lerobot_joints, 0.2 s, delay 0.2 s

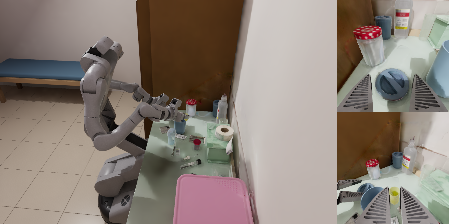R joints -72 -28 -14 -139 12 -64 36, 471 33 180, 47 71 -53, 83 -56 0, 27. L joints 114 17 9 -140 -24 34 32, 405 224 34, 81 10 -58, 13 -99 0, 108. Camera 490 -1305 1122, -8 82 -56, 99 10 0
{"right_j1.pos": -71.6, "right_j2.pos": -28.3, "right_j3.pos": -14.0, "right_j4.pos": -139.4, "right_j5.pos": 11.6, "right_j6.pos": -63.8, "right_j7.pos": 36.0, "right_grip.pos": 23, "left_j1.pos": 114.5, "left_j2.pos": 17.0, "left_j3.pos": 9.1, "left_j4.pos": -139.9, "left_j5.pos": -23.7, "left_j6.pos": 34.2, "left_j7.pos": 32.2, "left_grip.pos": 90}

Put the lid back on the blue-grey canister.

{"right_j1.pos": -83.1, "right_j2.pos": -29.5, "right_j3.pos": -12.3, "right_j4.pos": -150.2, "right_j5.pos": 10.8, "right_j6.pos": -64.6, "right_j7.pos": 32.8, "right_grip.pos": 22, "left_j1.pos": 112.8, "left_j2.pos": 16.8, "left_j3.pos": 9.4, "left_j4.pos": -136.8, "left_j5.pos": -23.7, "left_j6.pos": 33.1, "left_j7.pos": 31.6, "left_grip.pos": 91}
